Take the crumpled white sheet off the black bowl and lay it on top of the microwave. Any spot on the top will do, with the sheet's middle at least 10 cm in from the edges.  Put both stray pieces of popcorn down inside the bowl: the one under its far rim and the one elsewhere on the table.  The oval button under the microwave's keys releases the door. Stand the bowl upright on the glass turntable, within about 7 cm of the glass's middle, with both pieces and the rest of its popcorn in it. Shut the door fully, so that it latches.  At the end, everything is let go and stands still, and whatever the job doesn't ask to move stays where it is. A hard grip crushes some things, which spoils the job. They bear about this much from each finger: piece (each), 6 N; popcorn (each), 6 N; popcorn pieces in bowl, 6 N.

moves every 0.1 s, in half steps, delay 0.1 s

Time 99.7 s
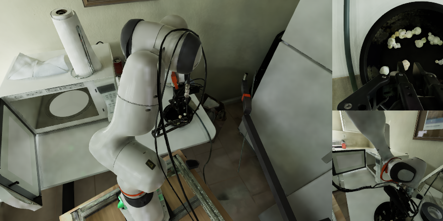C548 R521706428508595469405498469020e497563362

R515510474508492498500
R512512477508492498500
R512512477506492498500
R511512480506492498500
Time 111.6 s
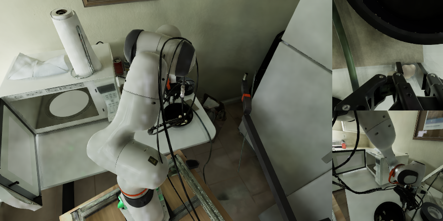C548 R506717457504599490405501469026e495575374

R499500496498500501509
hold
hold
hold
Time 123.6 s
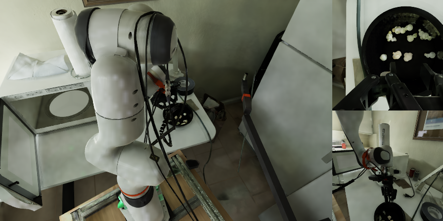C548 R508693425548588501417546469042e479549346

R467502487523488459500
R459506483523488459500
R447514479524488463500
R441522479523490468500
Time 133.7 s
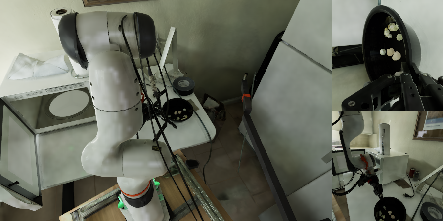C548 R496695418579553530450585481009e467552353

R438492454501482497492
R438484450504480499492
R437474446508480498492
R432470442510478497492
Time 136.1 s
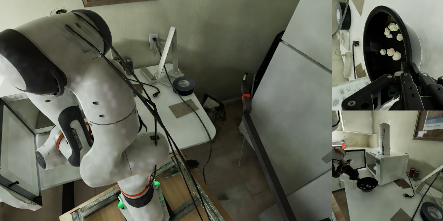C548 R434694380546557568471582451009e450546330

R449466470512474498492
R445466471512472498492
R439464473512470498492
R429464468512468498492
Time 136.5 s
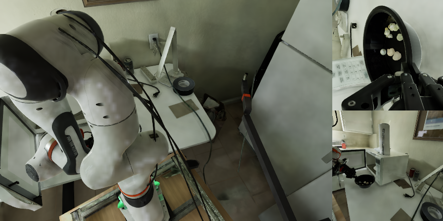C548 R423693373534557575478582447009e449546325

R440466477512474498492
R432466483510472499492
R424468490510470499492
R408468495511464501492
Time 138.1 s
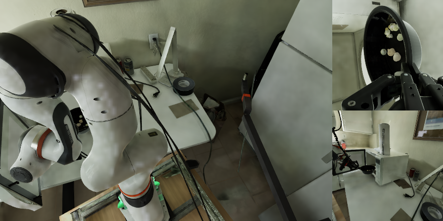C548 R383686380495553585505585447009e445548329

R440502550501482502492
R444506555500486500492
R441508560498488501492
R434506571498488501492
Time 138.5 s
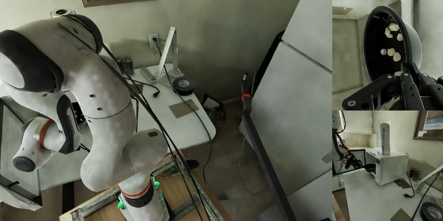C548 R376685388489553584508585448009e444549333

R446508561499490503492
R447510565499494503492
R446512567
R440512575
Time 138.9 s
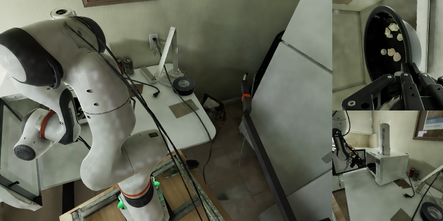C548 R368685399486553584510585448009e443552340

R448512562
R449514564500500500492
R448514569500502500492
R445512572
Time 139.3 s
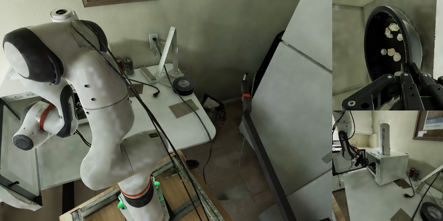C548 R362685407487553584509585448009e441555346

R451512564500502500492
R458522555
R464526545500502500492
R470528537
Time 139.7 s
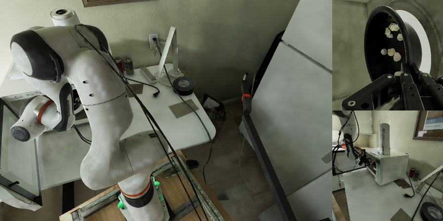C548 R355686418489553584508585448009e438560352

R472526532
R477522526
R481516519
R487516510
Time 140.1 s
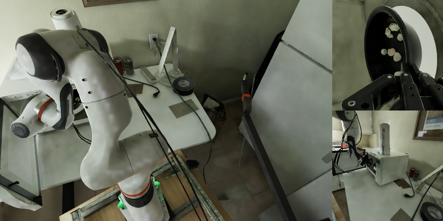C548 R353689422490554583507584446009e436564356

R489518505
R490520503
R492522502
R492520502
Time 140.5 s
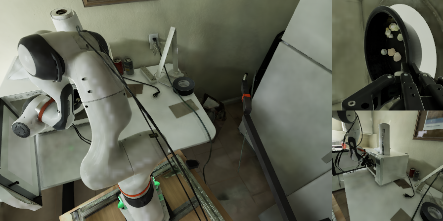C548 R352690423490555583507584446009e436565357

R492516502
R494514500
R494514500
R495514497
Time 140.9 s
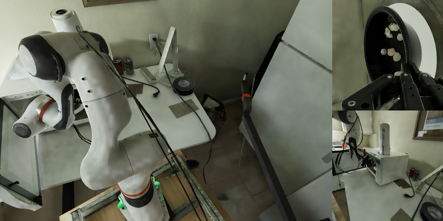C548 R352691424490554583508584446009e435566358

R495514497
R495514497
R495512497
R495510497
R497506497
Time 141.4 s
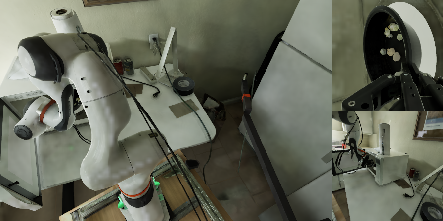C548 R351692424489553584509585448009e434567358

R497504499
hold
hold
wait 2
R499502498498502501530
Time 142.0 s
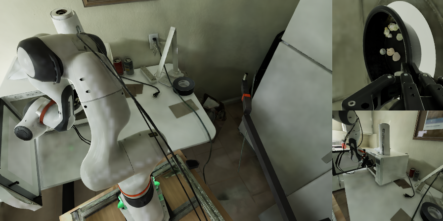C548 R351693424489552585508585448009e433568358

R499502498498502501530
R499502498498502501529
R500496500500500500519
R501488502500500500509
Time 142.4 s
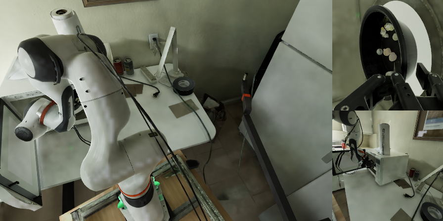C548 R351695423489553584508585447029e433568359

R501486502
R501486502
R502488499
R504490499
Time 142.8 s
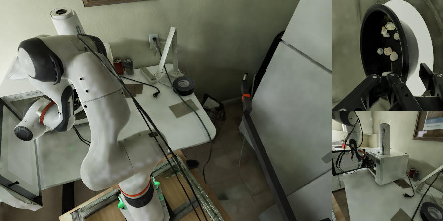C548 R350694424489553584507585447039e433569359

R506492498
R506494498
R508496498
R513486473
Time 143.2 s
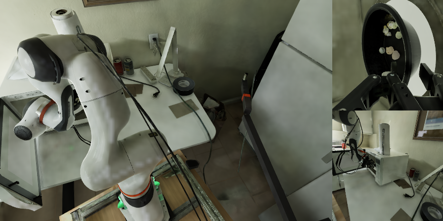C548 R350693424489553584507585448039e433568359

R516474451
R524462428499502498500
R530452415499502498500
R535450418499504498500
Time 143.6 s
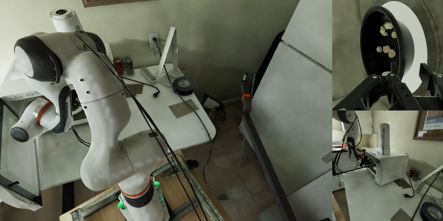C548 R351691417490555583507584446039e435565355

R541424437493512498500
R546398459485520498500
R530386455478522503462
R517384447475520506462
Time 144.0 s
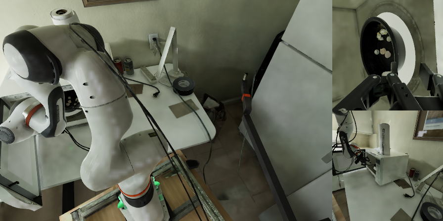C548 R355684408495559580504581441039e438558347

R506394431473520508465
R500408418472520511475
R497416415473518513486
R495420416473518513500
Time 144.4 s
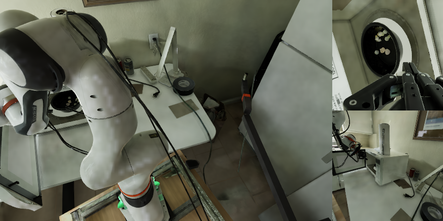C548 R355666396501573569490568428002e447548332

R495420418473518515500
R495420418474520517500
R494416414474520518500
R493414410474520518500
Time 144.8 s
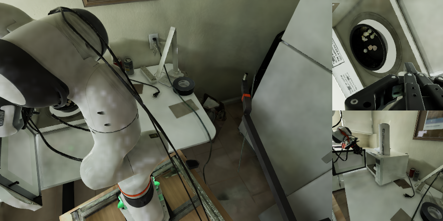C548 R352656384501582557477556420000e452544321

R489408403476522522500
R486404395474522523500
R479406391476522522500
R474408391476522522500
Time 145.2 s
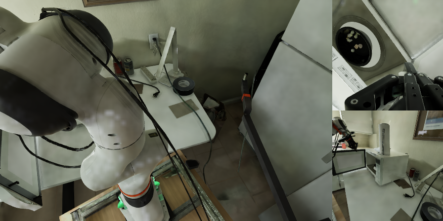C548 R348643369495590544461539417000e459542307

R460432406481518514500
R450458421487512506500
R439480433490510501500
R452498454489508497500
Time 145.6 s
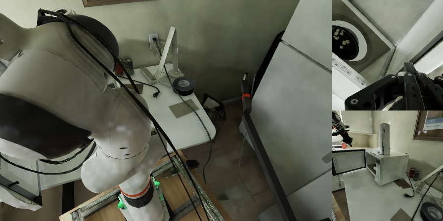C548 R342629353486592537449526418000e464543300

R441508458490506495500
R431514461494506494500
R417514455496506493500
R430516465494504494500
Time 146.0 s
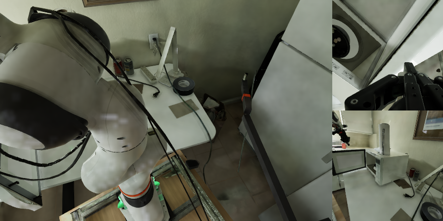C548 R335627346485592536448523418000e461542303

R432532469494504494500
R433548475494504494500
R446546481496504493500
R462560487494504494500
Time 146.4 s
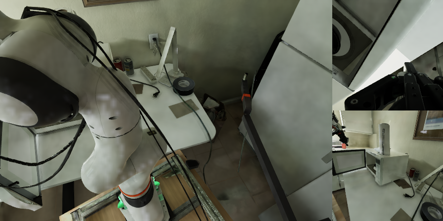C548 R325631340485592536448523418000e453544313

R479562498496506493500
R489562505498506492500
R491546505498504494500
R493542504
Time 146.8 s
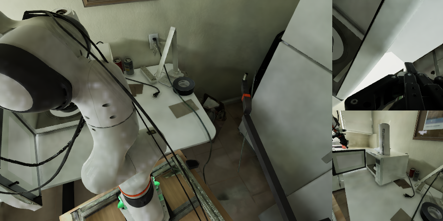C548 R323638339487593534448523418000e448545319

R493538504
R494538506
R495538504
R495538504
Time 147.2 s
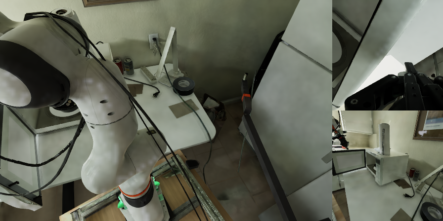C548 R323642339488594533448523418000e446546321

R495536506
R495534506
R495534506
R495528506
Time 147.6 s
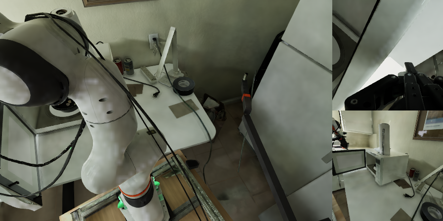C548 R323645339488594533448523418000e445547323

R495522506
R494518506
R494516508
R494516508
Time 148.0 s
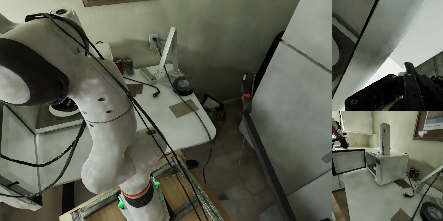C548 R323646339489594533448523418000e444547323

R494516508
R495514506
R494510502
R496504499
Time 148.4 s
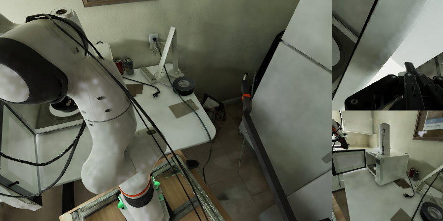C548 R323648340489593534447523418000e444547324

R496498499
R496494499
R496492501
R498494501
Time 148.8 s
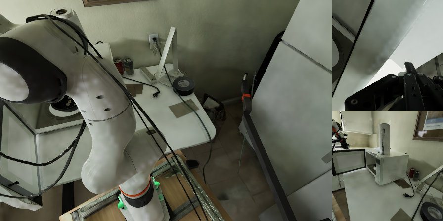C548 R323649339489594533447523418000e443548325

hold
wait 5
R533500506502506499500
R562500510504510499500
R592500513506516498500
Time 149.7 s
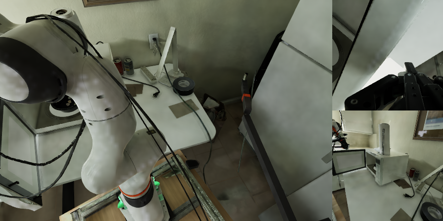C548 R322648339488593534447523418000e443548325

R586496513506514500500
R595492516509514501500
R601492521509516501500
R617496526511520501500
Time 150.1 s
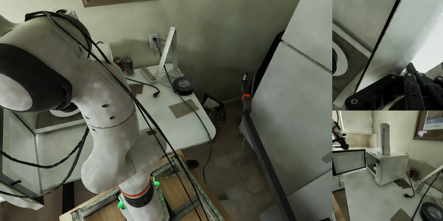C548 R332649340493593535442524422000e449545318

R596496527511514501500
R599496530511514501500
R602496531509516501500
R608496531509518501500
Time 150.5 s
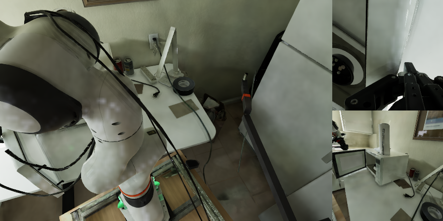C548 R343649342497592538436527428000e456543309

R587496525509512501500
R589496529509512501500
R592498532509514501500
R600498538508516500500
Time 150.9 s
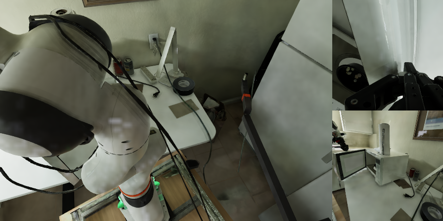C548 R356648347502591541429530436000e464543300

R583500531506512500500
R585500537506512500500
R586500542506514498500
R595500548506516498500
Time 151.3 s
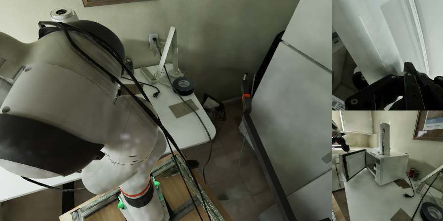C548 R365648351505590544425532442000e469543294

R576500537506512498500
R578500543505512496500
R580500548505512496500
R587500559505516496500
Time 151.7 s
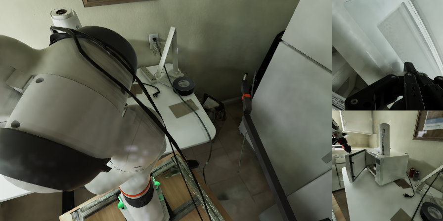C548 R375648359509589545421534450000e473544290

R572500549505512496500
R571498560506512494500
R571498568508512493500
R577498579508514493500
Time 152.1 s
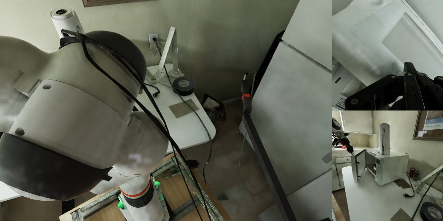C548 R384648366513588545417535456000e475545289

R564500564506510494500
R563500566506510494500
R562500571506512494500
R565500580508514493500
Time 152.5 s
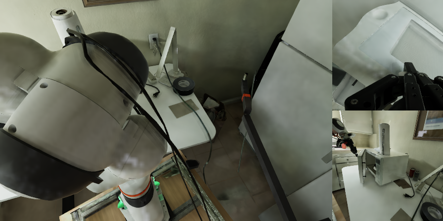C548 R391648375518587546415537463000e474545289

R554502565506510494500
R550504568505512494500
R545508572505512494500
R545508578505514494500
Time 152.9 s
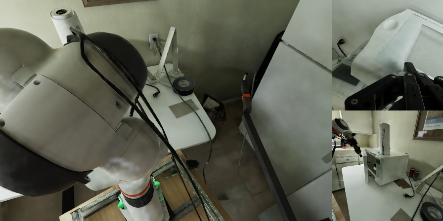C548 R399647385524585547414541470000e472544289

R533508567503512497500
R523508562501512497500
R517508555502510499500
R514508552502510499500e467496527
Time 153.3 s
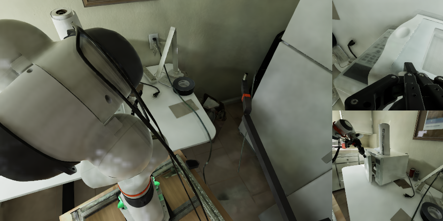C548 R405647394529584547413543477000e469544292

R512508546502508499500
R509508541502506499500
R504508534504504499500
R503508529
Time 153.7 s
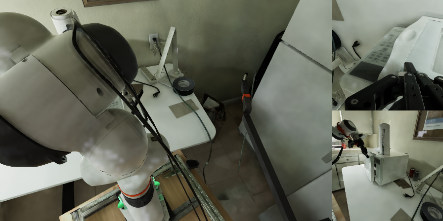C548 R408647400532583545412544481000e467543296

R501508525504504499500
R501506525
R503506524502504499500
R502506520
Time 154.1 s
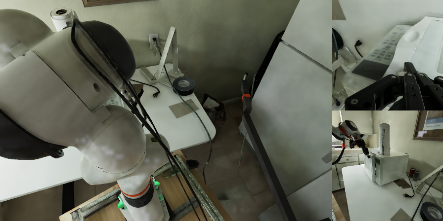C548 R409647403533583545412544483000e465543298

R500506515
R499506511
R499506509
R499506509
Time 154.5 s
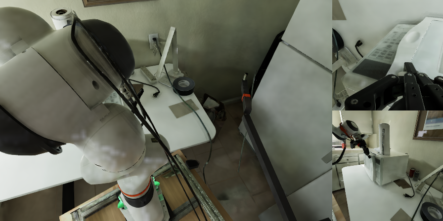C548 R409647404533583545412544483000e465543299

R499504509
R498504507
R498502507
R497500505
